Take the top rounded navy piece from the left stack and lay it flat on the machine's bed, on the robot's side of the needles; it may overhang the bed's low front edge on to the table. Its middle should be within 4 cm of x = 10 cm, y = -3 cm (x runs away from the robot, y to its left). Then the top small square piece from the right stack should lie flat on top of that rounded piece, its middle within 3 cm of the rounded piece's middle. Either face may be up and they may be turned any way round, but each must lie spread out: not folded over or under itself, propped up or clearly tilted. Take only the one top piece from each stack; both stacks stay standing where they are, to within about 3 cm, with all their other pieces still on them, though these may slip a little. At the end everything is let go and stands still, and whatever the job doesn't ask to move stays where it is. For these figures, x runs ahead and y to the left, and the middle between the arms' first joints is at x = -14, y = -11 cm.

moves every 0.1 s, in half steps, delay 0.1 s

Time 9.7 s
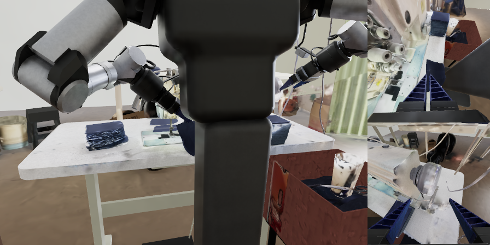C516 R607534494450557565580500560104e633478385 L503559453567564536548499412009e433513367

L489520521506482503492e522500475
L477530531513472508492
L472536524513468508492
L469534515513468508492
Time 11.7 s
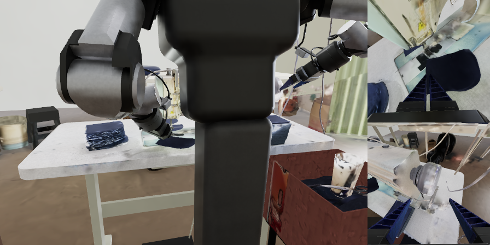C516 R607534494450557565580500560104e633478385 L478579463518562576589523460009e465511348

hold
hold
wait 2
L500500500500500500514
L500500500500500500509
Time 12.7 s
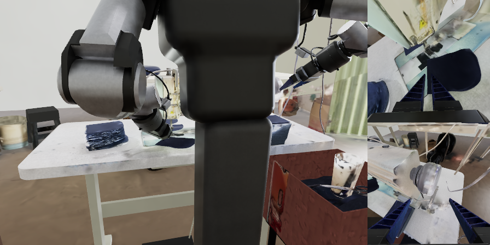C516 R607534494450557565580500560104e633478385 L478579463518562576589523460018e464510347

L514480472491506493511
L529458446482512485511
L524460437479510479512
L518472438478504474507
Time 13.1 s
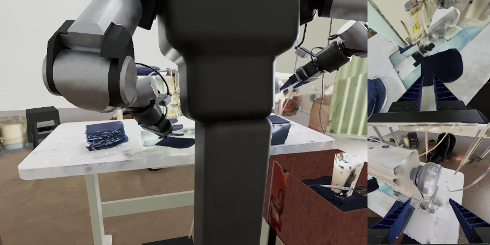C516 R607534494450557565580500560104e633478385 L482574454529567568588508454031e459505344

L491480438479500481508
L471480441480498487505
L463482440479498491500
L460476447481498489500
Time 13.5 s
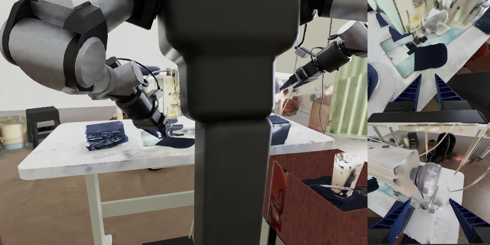C516 R607534494450557565580500560104e633478385 L479570441538573557589489456038e447495341

L454474454481498489500
L453478462485498492500
L469486475491500495500
L467462477484498487500
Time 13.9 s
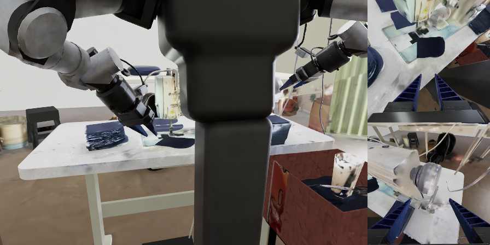C516 R607534494450557565580500560104e633478385 L471565433543576550588477459038e435481341

L460430473477496476500
L468454485488500488500
L484492496
hold
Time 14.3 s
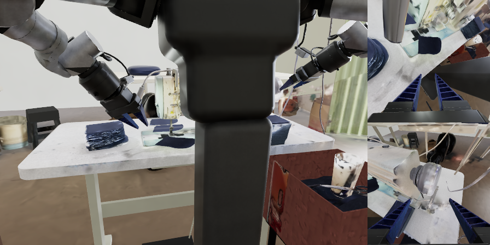C516 R607534494450557565580500560104e633478384 L466557430549575543586464464038e428472343

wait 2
R499510492498502500500e495500493
R496538471494508497500e483500477
R491566442488514496500e466498456
R478578422486518496500e452494442
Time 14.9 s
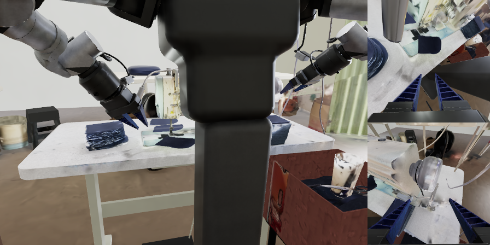C516 R607542488456561566583501556104e629477379 L466557430550575543586464464038e428472343

R466572416488520496500e441490434
R454554420492520499500e431486435
R450532433498520500500e429484438
R451510452502518500500e433482449
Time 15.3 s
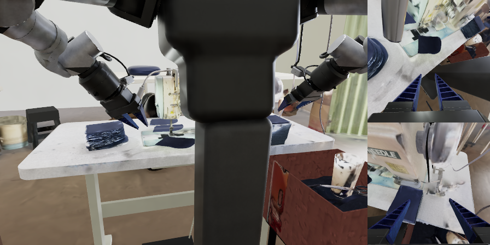C516 R600554473468566568591500542104e617475367 L466557430550575543586464463038e427472344

R460496472504516501500e445484463
R476492486504510501500e467490479
R489496494e487496492
hold
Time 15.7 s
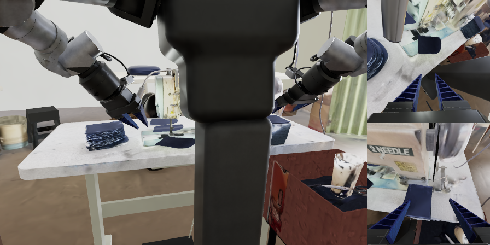C516 R594553469473564572594500535104e609473361 L466557430550575543586464463038e427472344

hold
hold
hold
R500506500500500500477
R500512502500500500477
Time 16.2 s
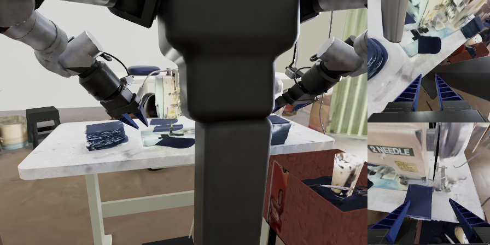C516 R594554469473564572594499535088e608473361 L466557430550575543586464463038e427472344

R502514502500502500488
R502512502
R500508500
R500508500500502502476
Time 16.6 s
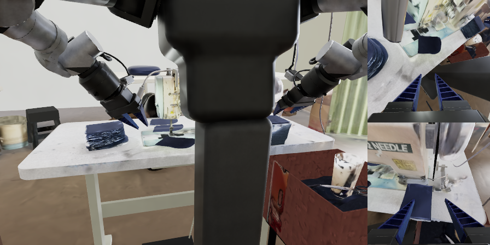C516 R594555469474564572594499534082e608475361 L466557430550575543586464463038e427472344

R500510500500502502476
R500508502500500500488
R502508502
R502508500
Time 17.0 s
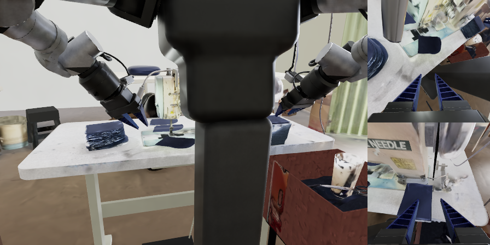C516 R595557469474564572594500534059e608476362 L466557430550575543586464463038e427472344

R500508500
R500508502
R500506502500502500500
R500506500500502500483
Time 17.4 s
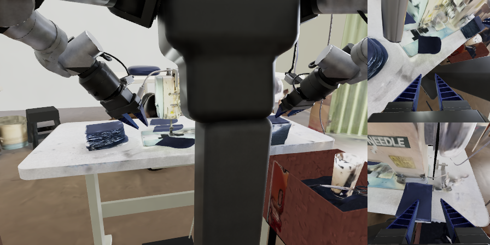C516 R595558469475564572594500533055e607478362 L466557430550575543586464463038e427472344

R498506500500500502483
R500506500500500500491
R500508500
R500506500
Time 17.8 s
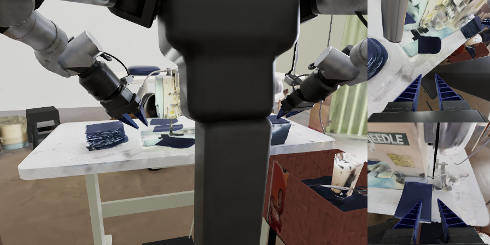C516 R594559469475564573594500533042e607478362 L466557430550575543586464463038e427472344

R500504500500500500494
R500504500500500500494
R502504500500500500461
R502502500500500500463
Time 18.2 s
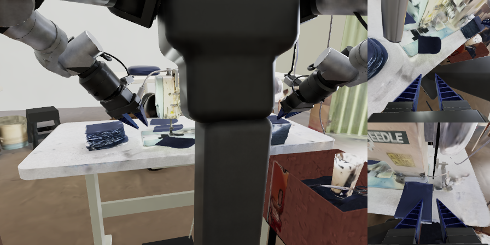C516 R594560469475564573594500533022e607479362 L466557430550575543586464463038e427472344

R502502498498500500479
R500502500498500500491
R500502500500500500491
R500500500500500500491
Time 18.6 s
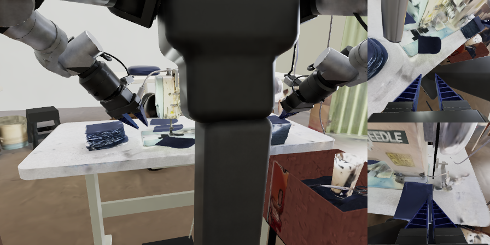C516 R595560469475564573594500533010e607479362 L466557430550575543586464463038e427472344

hold
hold
hold
hold
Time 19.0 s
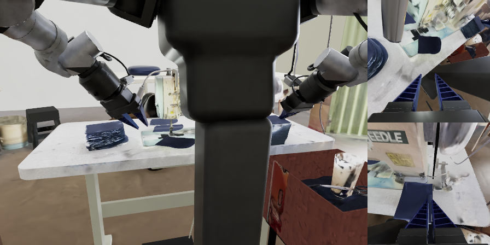C516 R595560469475564572594500533010e608478362 L466557430550575543586464463038e427472344

R498490498498496502492
R494478497497490504492
R494468501499490504492
R496468501499490504492
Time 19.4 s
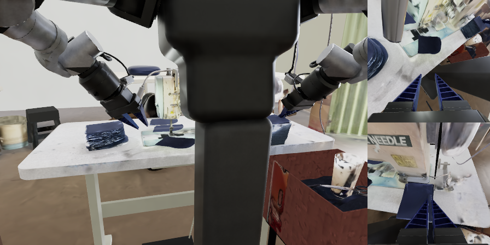C516 R593556468469565569592503539010e612474364 L466557430550575543586464463038e427472344

R494468501497488504492
R496470499497490504492
R496476501500492502492
R494478499498490502492e522474514
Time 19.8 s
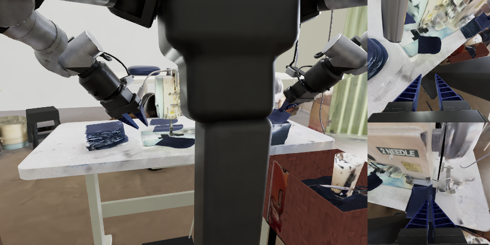C516 R593551468463565566590506544010e617468366 L466557430550575543586464463038e427472344

R488474498497486506492e524476516
R488472498497486506492
R492474499497488504492
R492476501498488502492
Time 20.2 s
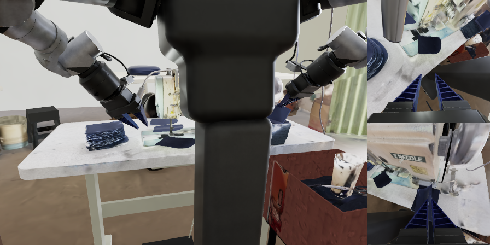C516 R590546467454566559584512553010e621465369 L466557430550575543586464463038e427472344

R488476500497486504492
R484474498497484506492e503516505
R484474498497484504492e503522505
R486474502497486504492
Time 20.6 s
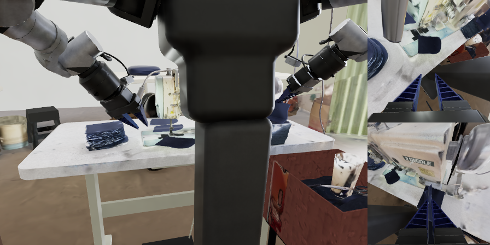C516 R587542466446566552578516561010e623465370 L466557430550575543586464463038e427472344

R488482502499490504492
R486484500497488504492e509520509
R480484497495484503492e512524514
R478480501497482504492
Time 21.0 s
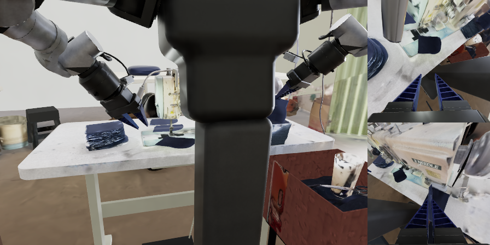C516 R583538464438566543570521569009e626467373 L466557430550575543586464463038e427472344

R478482499497484506492
R490490500499492504492
R497496504e498514500
R499498504e496512497
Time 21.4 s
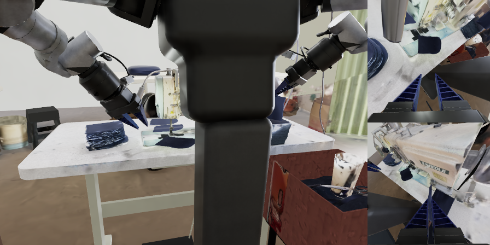C516 R581537464435565538565523572009e628469375 L466557430550575543586464463038e427472344

R499498506
R499498504
R499498504
hold
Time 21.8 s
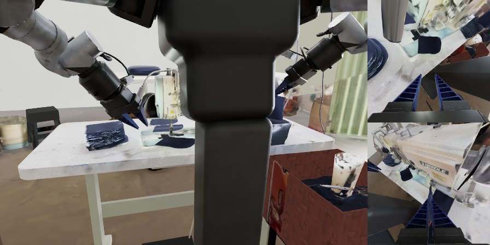C516 R581537464435565539565523572009e628470375 L466557430550575543586464463038e427472344

hold
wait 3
R496502499e500502500
R484506500500498502492e501512504
R466514499497494508492e504528511
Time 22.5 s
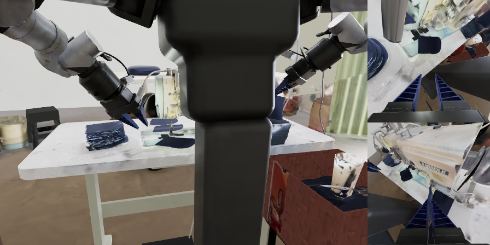C516 R580537464434565539565523572009e628472376 L466557430550575543586464463038e427472344

R448522496496492512492e507544519
R432528496496488514492e506554525
R416528491493486517492e507562533
R403528487493482517492e506568541
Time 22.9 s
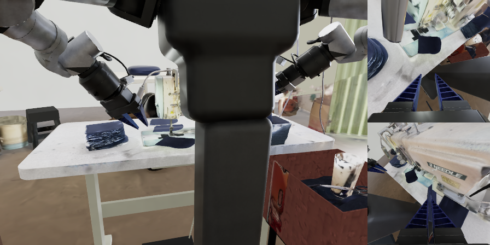C516 R566542464425559531556531577009e629482381 L466557430550575543586464463038e427472344

R392526481494476515492e503572549
R385522474496472516492e501574559
R382520467496468514492e496572564
R381518455495466509492e493570572
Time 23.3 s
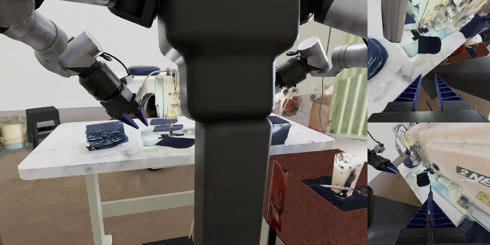C516 R543548459416552513537539584009e629496393 L466557430550575543586464463038e427472344

R387514448499464508492e488564577
R396512439501462506492e486556579
R409514435502462500492e483550582
R423516433503462496492e481542582
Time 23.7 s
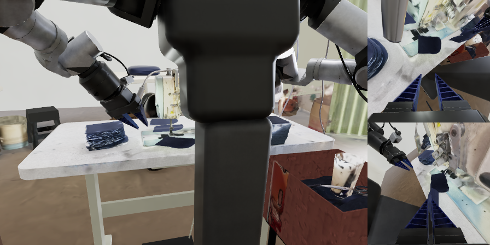C516 R522551447414550491513539591009e627508408 L466557430550575543586464463038e427472344

R437516434505462497492e480534578
R453518438507466495492e479526572
R466520444509470493492e480518562
R477520452509474493492e484514554
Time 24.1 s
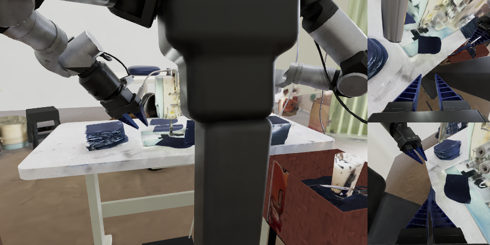C516 R511554435420554473492534594009e623514422 L466557430550575543586464463038e427472344

R486518461507478493492e485510544
R494514473505484495492e489506533
R497508483503492496492e493502519
R499504494e497502508
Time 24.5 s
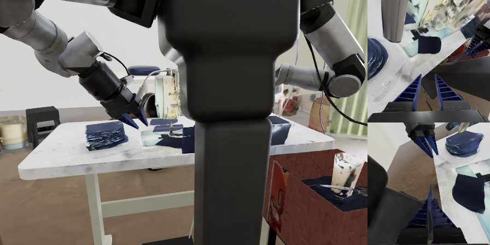C516 R509557429426558467482531593009e621515430 L466557430550575543586464463038e427472344

hold
hold
hold
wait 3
R495512503506502501492
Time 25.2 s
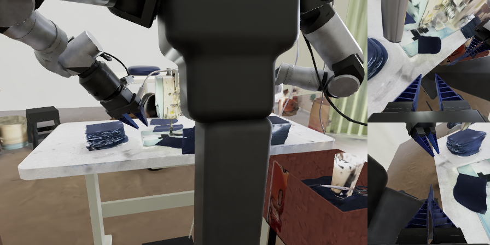C516 R509557429426558466482531593009e620516430 L466557430550575543586464463038e427472344

R491522505510504504492
R490526500510504504492
R490528502510504504492
R490526502510504504492
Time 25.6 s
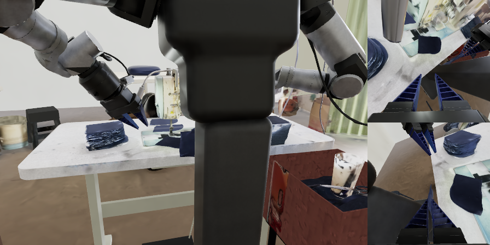C516 R507562431424559474484522596009e620516426 L466557430550575543586464463038e427472344

R491528503510506502492
R492520499506504501492
R493512505504504501492
R489508519508506501492
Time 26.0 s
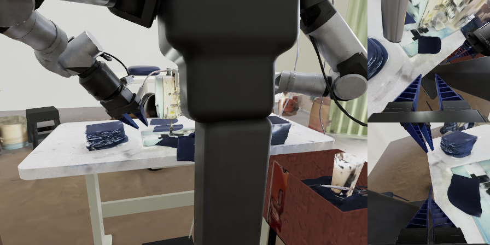C516 R505566432422560480487516598009e619517422 L466557430550575543586464463038e427472344

R488508522508508501492
R488508522508508503492
R488508522508508501492
R488510524508508501492
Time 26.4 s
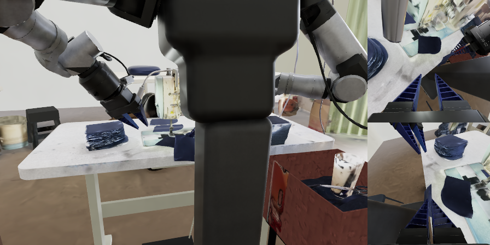C516 R502567438420560489493509599009e617518420 L466557430550575543586464463038e427472344

R489506517506506501492
R495510519508504501492
R497508522508506501492
R498512526508506499492
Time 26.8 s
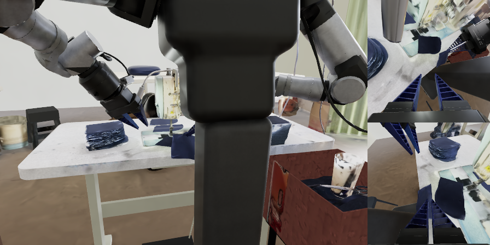C516 R501568443419559496497503600009e615520418 L466557430550575543586464463038e427472344

R496510526508506501492
R496510528510506502492
R496510526510506500492
R496510524510506500492
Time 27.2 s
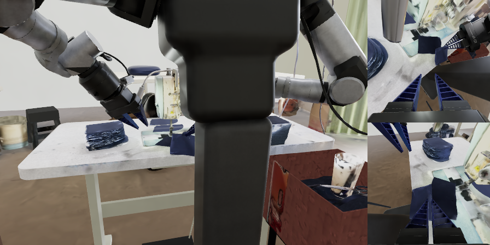C516 R499570448419559504501496600009e614520416 L466557430550575543586464463038e427472344

R496510524508506501492
R498514524508506499492
R500514526510506500492
R498514524510506500492
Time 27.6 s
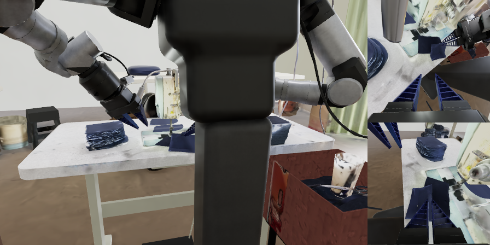C516 R498572454419557511506489599009e612521414 L466557430550575543586464463038e427472344

R498514524510506500492
R497512522508506499492
R499512520506506499492
R500508512
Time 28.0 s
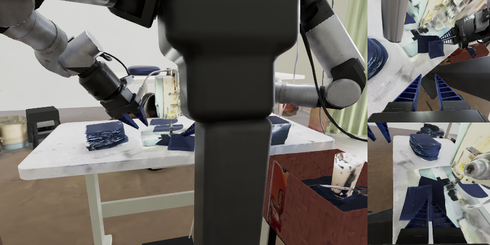C516 R498574459420557519510482598009e610522412 L466557430550575543586464463038e427472344

R502510510504502499492
R500510512506504499492
R500510512506504499492
R500510510504504499492
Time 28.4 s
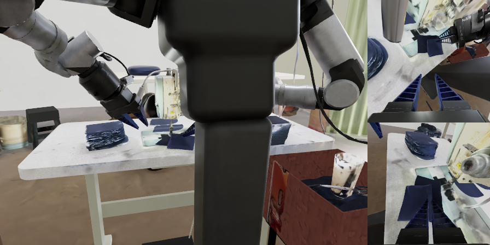C516 R497575462421556523513478597009e608523411 L466557430550575543586464463038e427472344

R502510510504504499492
R501508508
R501508508502502498492
R500506510504504501492
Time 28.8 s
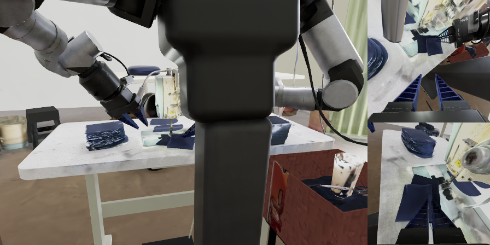C516 R497576464421556526515476596009e607523410 L466557430550575543586464463038e427472344

R501508508
R503510505502502498492
R501506506
R501504504502502498492
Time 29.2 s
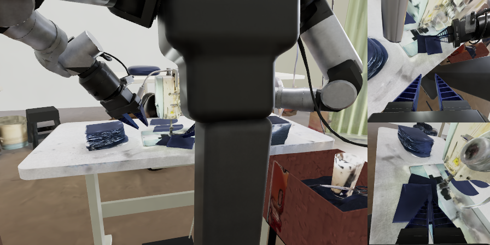C516 R497577465422555528516474595009e606524409 L466557430550575543586464463038e427472344

R501506504
R501506504502502500492
R501506506
R501506504504502499492
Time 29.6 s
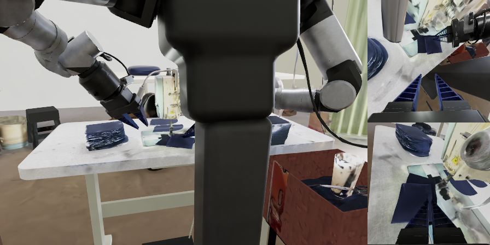C516 R497578466422555531517472594009e605524408 L466557430550575543586464463038e427472344

R501506506
R501508504
R501506506502502500492
R499504504
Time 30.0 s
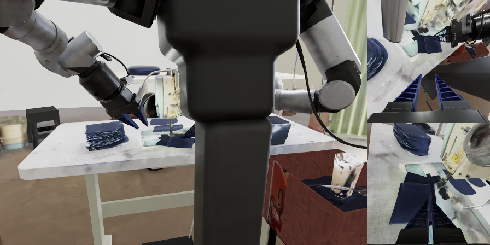C516 R497579468422554532518470594009e604524408 L466557430550575543586464463038e427472344

R502504498
hold
hold
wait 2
R500502500500500498514
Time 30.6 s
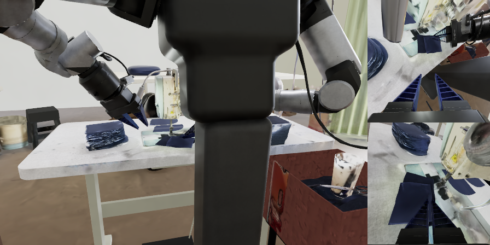C516 R497579468423554533519470594010e604524407 L466557430550575543586464463038e427472344

R500502500500500498509
R500500500500500500506
hold
hold
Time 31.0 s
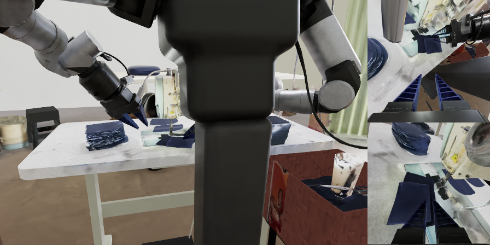C516 R497579468423554533519470594018e604524407 L466557430550575543586464463038e427472344

hold
R507492495498498500508
R514484490494496501508
R514476490494496501505
